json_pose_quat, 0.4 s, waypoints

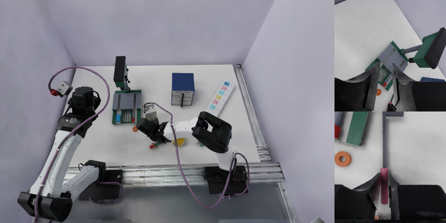R 258 64 33, 72 22 -66, 29 -96 0, 15. L 288 315 278, 81 39 -44, 58 -64 50, 25. Camera -184 -2 954, 51 -2 -86, -3 -100 1
{"right": {"position": [0.258, 0.064, 0.033], "rotation": [0.062, -0.900, -0.132, -0.411], "gripper": 0.015}, "left": {"position": [0.288, 0.315, 0.278], "rotation": [0.038, 0.736, 0.423, 0.527], "gripper": 0.025}}

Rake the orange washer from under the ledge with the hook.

{"right": {"position": [0.264, 0.068, 0.024], "rotation": [0.061, -0.903, -0.129, -0.405], "gripper": 0.000}, "left": {"position": [0.288, 0.315, 0.279], "rotation": [0.035, 0.738, 0.423, 0.524]}}
